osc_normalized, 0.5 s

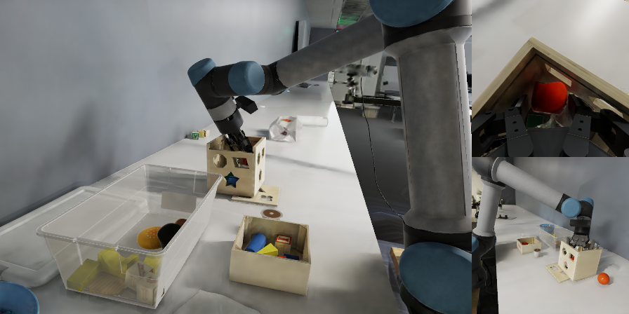R 480 -253 100, -39 -40 -83, -60 79 -9, 51. Camera 302 620 361, 23 -93 -29, -96 -26 7

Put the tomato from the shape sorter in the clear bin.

[-0.003, 0.001, 0.001, 0.000, 0.000, 0.000, -0.12]
